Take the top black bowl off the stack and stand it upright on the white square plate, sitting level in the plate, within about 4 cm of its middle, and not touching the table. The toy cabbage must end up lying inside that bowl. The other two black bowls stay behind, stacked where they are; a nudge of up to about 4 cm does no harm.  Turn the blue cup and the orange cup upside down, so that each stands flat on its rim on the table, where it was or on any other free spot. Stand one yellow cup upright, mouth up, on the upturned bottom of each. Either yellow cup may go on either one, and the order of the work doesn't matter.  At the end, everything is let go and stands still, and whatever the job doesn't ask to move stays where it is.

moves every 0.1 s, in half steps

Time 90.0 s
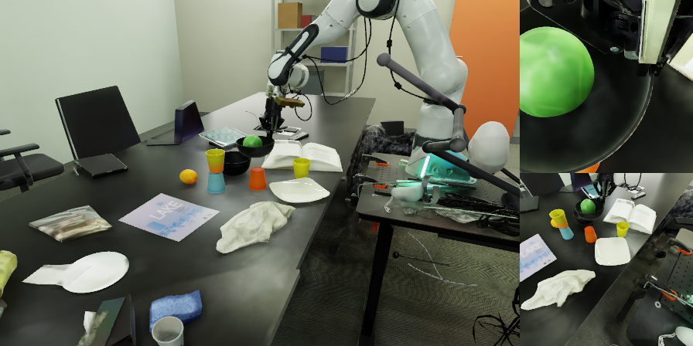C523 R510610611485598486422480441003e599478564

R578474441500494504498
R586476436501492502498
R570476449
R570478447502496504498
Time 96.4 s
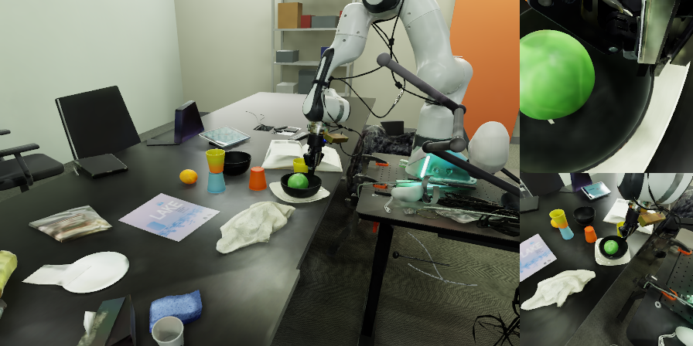C523 R551641578486598484435479427009e603478568

R502500499499500498524
R502500499499500498516
R502500499499500498507
hold
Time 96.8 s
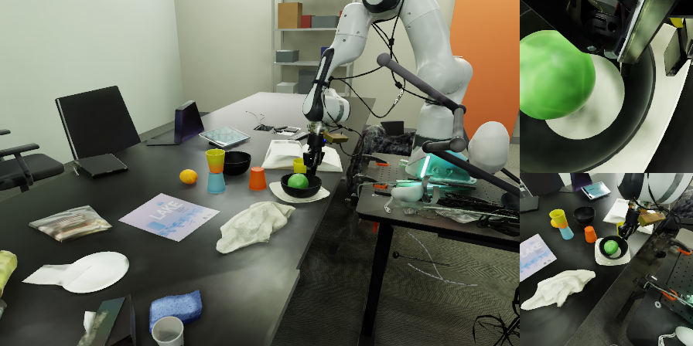C523 R551641578486598484435479427029e603478568

hold
hold
hold
hold
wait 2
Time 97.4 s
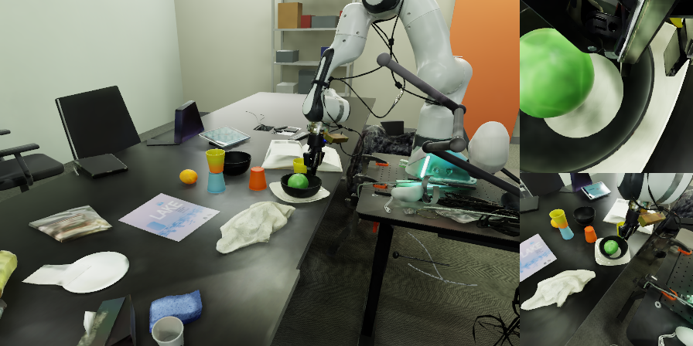C523 R552641578487598484436479426028e603477567

R503466505
R509434513
R511422539502514499500
R513418561505526497500
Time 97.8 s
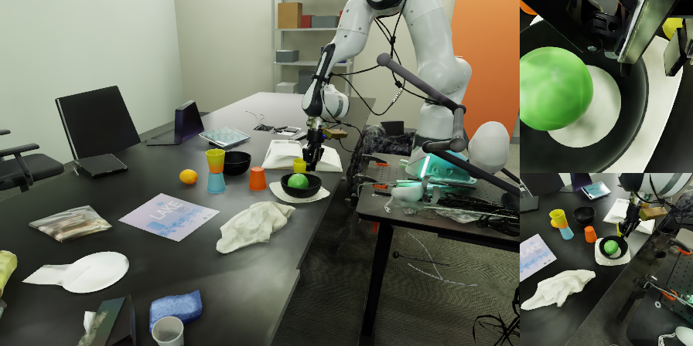C523 R551635582486598484433479429028e605474565

R517432561504528496500
R520448566505532493500
R518462567505534493500
R515472562504532494500
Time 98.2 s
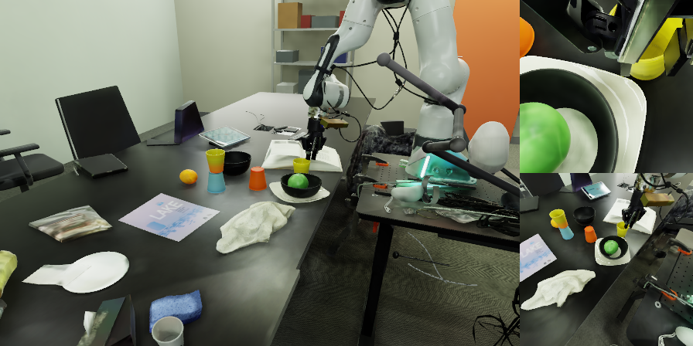C523 R553628593486598489422482440028e609470560

R509478558504528494500
R506482551502526495500
R504484543503522496500
R502486535503518496500
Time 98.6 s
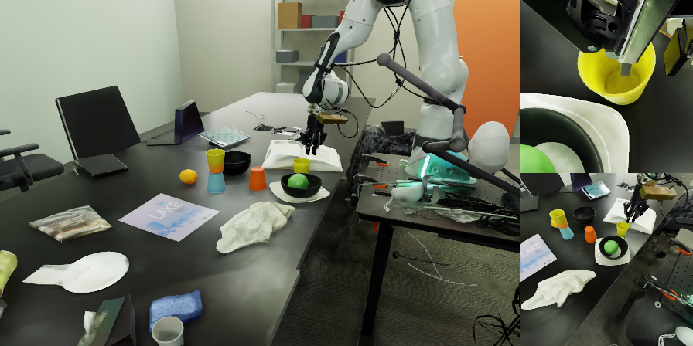C523 R554626602487599492414485451028e609469560

R503488528501516497500
R504490521501512497500
R503500514501508497500
R503506510501506497500
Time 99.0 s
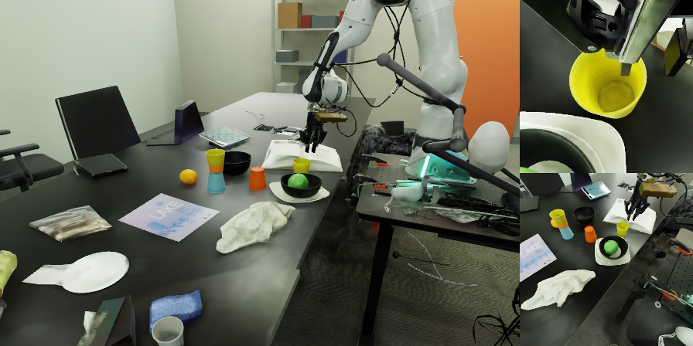C523 R554625605487599493412486455028e609469560

R501514506
R501520506501504497500
R500522509
R500520509
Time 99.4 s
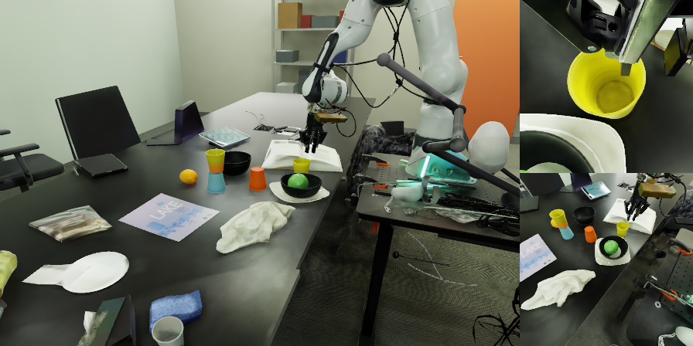C523 R554625605488599493411486457028e608470560

R499518507
R501514506
R501512506
R501510506
R501510506
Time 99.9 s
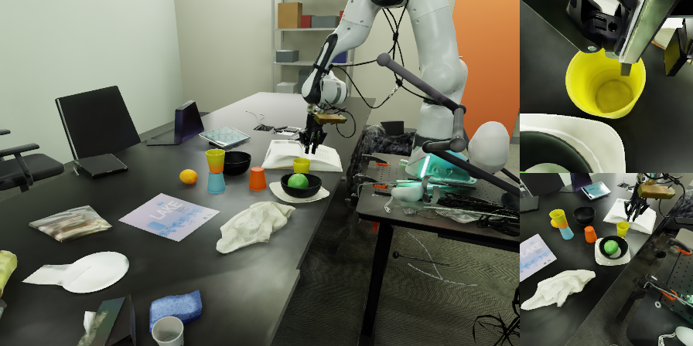C523 R554626606488599493411486457028e608471560

R501508506
R501508506
R501504506
R500502504
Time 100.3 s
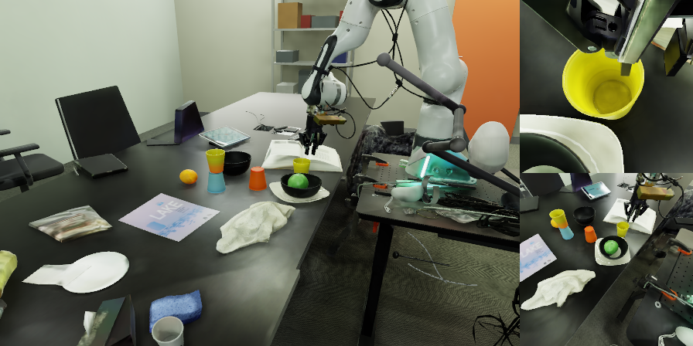C523 R554627606489599494410487457028e607471561

hold
hold
hold
hold
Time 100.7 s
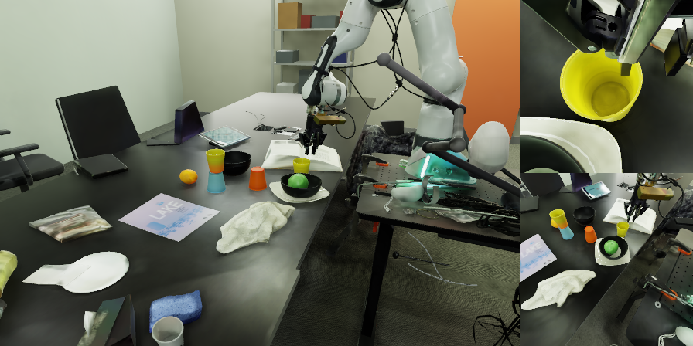C523 R554628607489599494410487458028e607471561

hold
hold
hold
hold
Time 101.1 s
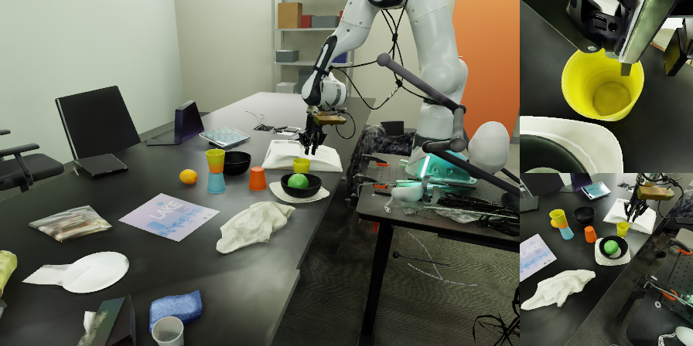C523 R554628606489599494410487457028e607472562

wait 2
R499516498
R497528499
R497538499
R496542500
R494540501
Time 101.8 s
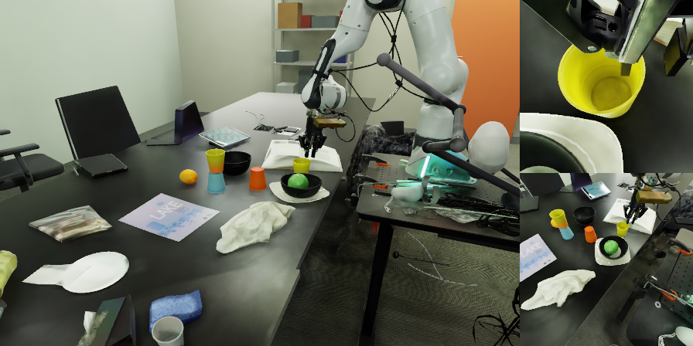C523 R554631606489599494410488457028e605474563

R494536501
R494530501
R495522503
R495520503
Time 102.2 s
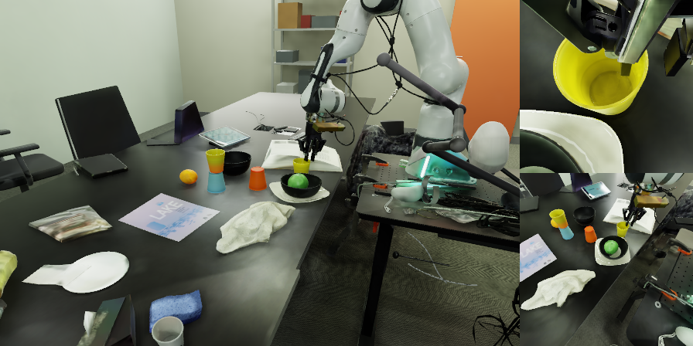C523 R553635606489599494410488458028e603476565

R495522503
R494522501
R496518502
R498514501
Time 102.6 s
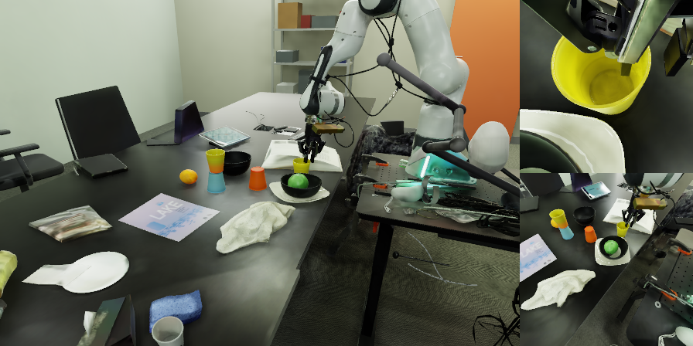C523 R553637606489599494410488458028e603477567

R498510501
R498506501
R498506501
R498506501
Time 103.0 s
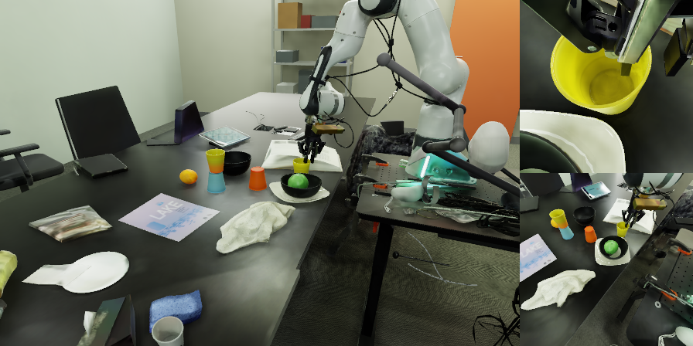C523 R553637606489599494410488458028e602478567

R498506501
R498504501
hold
hold
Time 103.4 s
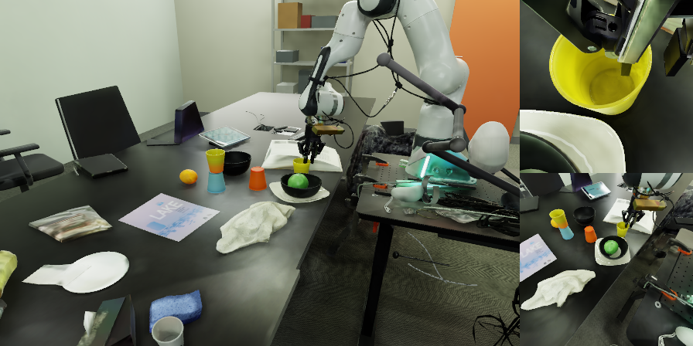C523 R553638606488599494410487458028e602478567

hold
hold
hold
R502500499500502500472
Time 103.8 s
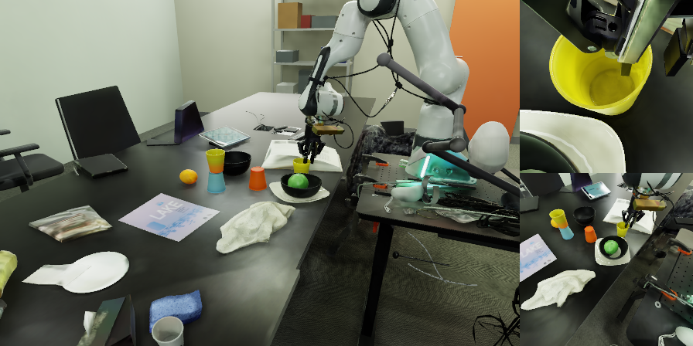C523 R552638606488599494410487458027e602478567

R502500499500502500472
R502500499500502500475
R501500497500500500484
R501500497500500500492
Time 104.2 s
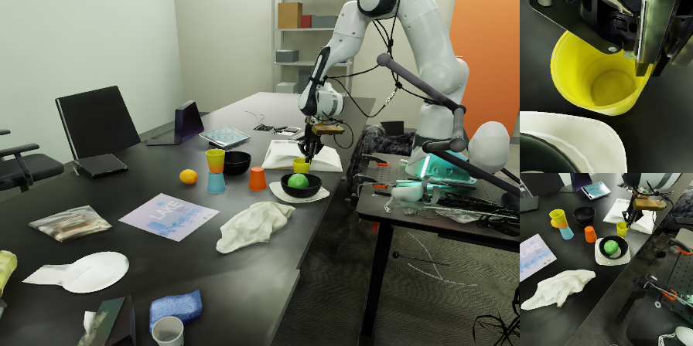C523 R552638606488599494410487458005e602478567

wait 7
R502472499
R502446499
R501400497500496500496
R500360496497490499496
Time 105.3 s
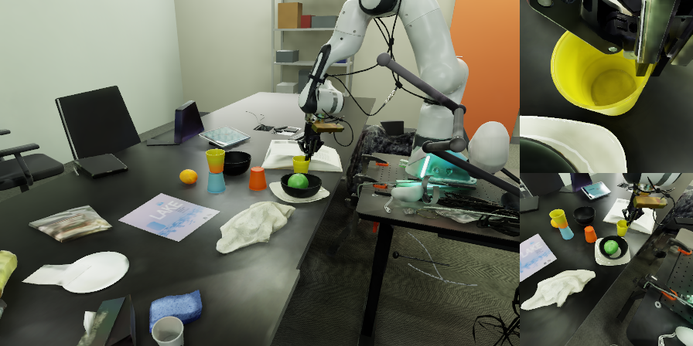C523 R551633607488599495411487456005e604476564

R500330491497484499496
R503316487496480497496
R512360483496486497496
R497374477496480497496
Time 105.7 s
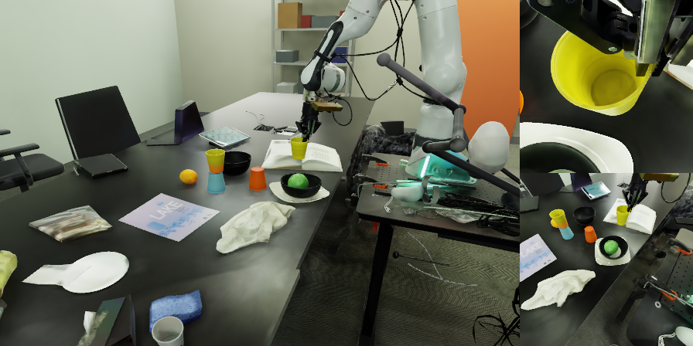C523 R548612607487599493416485448005e614465555

R481382471497472495496
R457402468499466494496
R438416471500464496496
R432434476500466496496
